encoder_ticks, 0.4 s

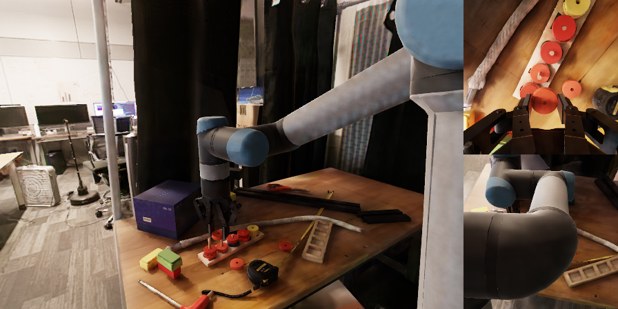R joints -179 -85 112 -117 -90 62, 483 146 91, -1 0 -100, -87 -49 1, 33. Camera -8 447 444, 79 -57 -24, -59 -81 -3
15,1085,3320,721,1026,2756,33

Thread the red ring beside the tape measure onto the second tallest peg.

22,1079,3318,725,1026,2763,0
